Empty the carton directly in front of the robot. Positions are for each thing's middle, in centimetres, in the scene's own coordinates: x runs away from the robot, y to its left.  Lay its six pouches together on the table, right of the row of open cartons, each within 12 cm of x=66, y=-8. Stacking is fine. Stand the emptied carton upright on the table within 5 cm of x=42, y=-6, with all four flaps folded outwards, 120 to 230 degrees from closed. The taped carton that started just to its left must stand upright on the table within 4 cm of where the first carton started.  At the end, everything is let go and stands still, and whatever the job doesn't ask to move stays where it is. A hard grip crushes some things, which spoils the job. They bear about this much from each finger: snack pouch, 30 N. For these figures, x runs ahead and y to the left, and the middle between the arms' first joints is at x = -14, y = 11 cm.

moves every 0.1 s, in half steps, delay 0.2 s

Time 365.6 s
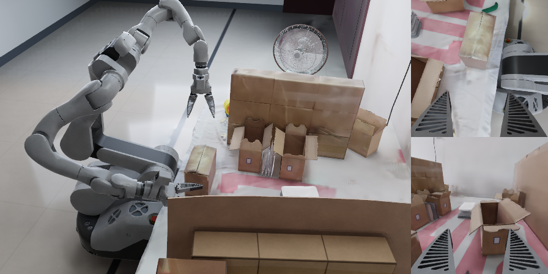C534 R496777545595528509509500400119e343729567 L495765675497596473400497501119e454642760

R490546449499500488500
R496526464499500492500
R499520470501502494500
R497522474501500494500
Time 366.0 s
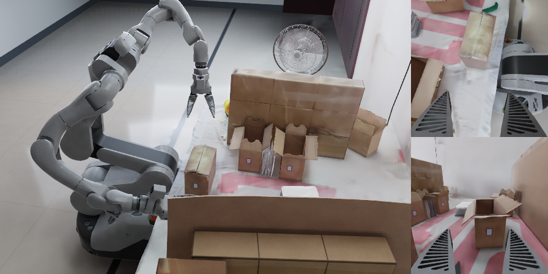C534 R493785538597523511511500401119e346734568 L495765675497596473400497501119e454642760

R497520472501500494500
R499514476501500494500
R500510480
R500508482500502496500
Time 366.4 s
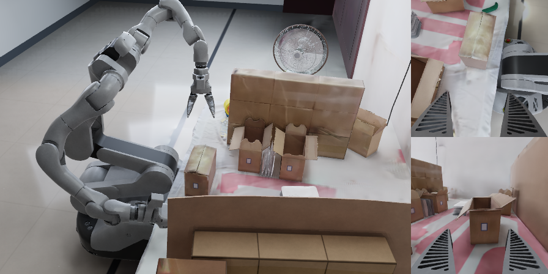C534 R492790534597520512512500401119e350739569 L495765675497596473400497501119e454642760

R500506486
R501506490502502496500
R501504492
R501504490
